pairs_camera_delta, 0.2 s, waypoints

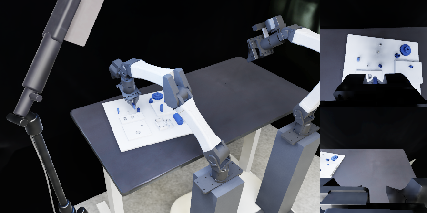R 472 -238 1446, -41 15 90, 84 -32 44, 74. L -128 -7 1386, -5 45 89, 89 -39 25, 10. Camera 886, 0 -81 -58

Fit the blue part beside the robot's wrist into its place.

R: position x=+0 y=+0 z=+0 | L: position x=-9 y=+25 z=-1 rotation rx=-0.1 ry=+3.3 rz=-0.1 grip=-10
